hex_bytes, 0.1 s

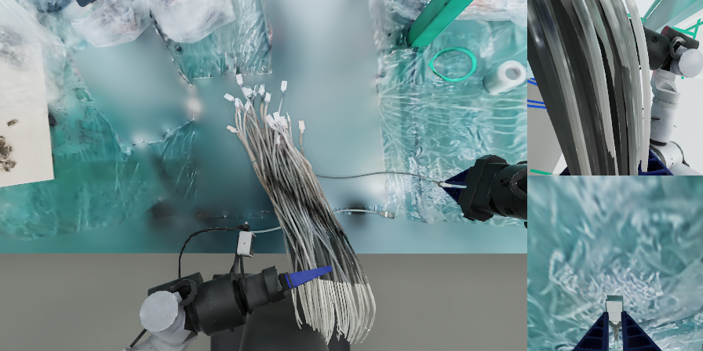R 362 821 15, -16 98 7, -34 1 -94, 11. L 92 696 -133, 93 3 36, -7 -96 28, 27. Camera 851, -2 100 4, 100 2 0

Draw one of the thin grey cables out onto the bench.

89D7BF7E8800800800FFF800800800800800800FFF
